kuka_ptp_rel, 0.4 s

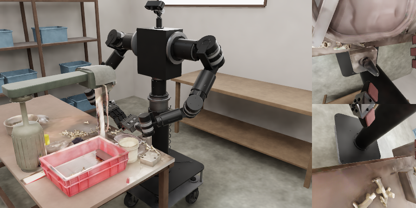R joints 114 -59 -131 -63 -41 -71 81, 262 -228 45, -77 62 -17, 61 64 -47, 117, tips -37 84 168, 64 209 226, 62 236 200, 60 254 168. L joints 42 84 144 42 52 75 74, 306 81 86, -96 -27 -2, -22 74 64, 117, tips -33 -92 165, 51 -216 211, 45 -242 185, 44 -261 153. Torso joints 65. Base. Camera 1500 1408 924, -67 -66 -34, -70 71 0

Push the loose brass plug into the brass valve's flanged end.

R: PTP_REL {A1 7.12, A2 -1.66, A3 -2.82, A4 6.63, A5 -0.69, A6 -7.10, A7 2.89}
L: PTP_REL {A1 0.77, A2 -0.68, A3 -0.10, A4 1.98, A5 0.35, A6 -0.70, A7 -0.62}
SET_base({forward 0.0, left 0.0, turn_left -0.06})
